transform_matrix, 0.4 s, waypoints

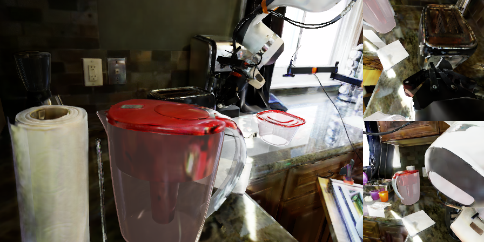R 516 -235 114, 42 56 -71, 79 -61 -2, 0. Camera 340 609 392, 32 -88 -36, -93 -36 5
matrix: 0.449 0.790 0.418 0.516 0.557 -0.613 0.560 -0.235 0.699 -0.019 -0.715 0.114; gripper: 0.000

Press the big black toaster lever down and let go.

matrix: 0.446 0.774 0.450 0.501 0.550 -0.633 0.545 -0.251 0.706 0.004 -0.708 0.097
